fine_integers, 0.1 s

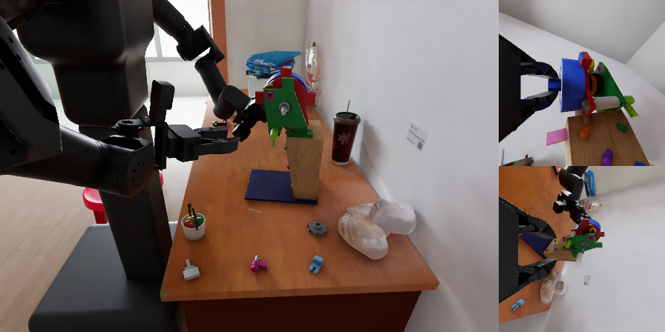R 284 -143 250, 82 53 -21, 54 -84 0, 48. L 451 111 283, 53 -57 63, 70 -12 -70, 30. Camera 307 -780 552, 3 86 -51, 100 -4 -1
28414,-14320,25002,-21091,-6251,-17121,4846,45053,11113,28350,-1490,10279,-17987,2984

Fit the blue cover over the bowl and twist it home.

28424,-14313,25008,-21070,-6251,-17129,4912,45043,11091,28474,-1483,10280,-17980,4550
